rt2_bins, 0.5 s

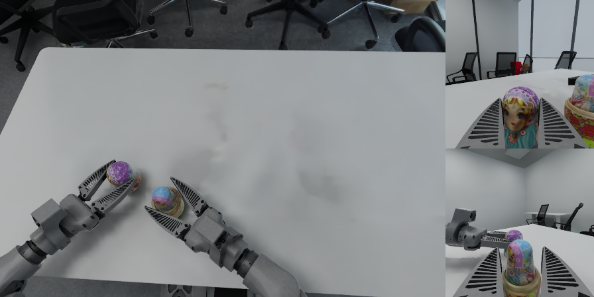R 406 170 108, 58 80 -11, 81 -59 0, 82. L 472 296 81, 79 -60 -11, -60 -80 1, 73. Camera 228 -6 745, 44 4 -90, 3 -100 -3

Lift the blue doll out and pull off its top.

0 128 127 128 128 128 128 142 128 127 111 128 128 128 114
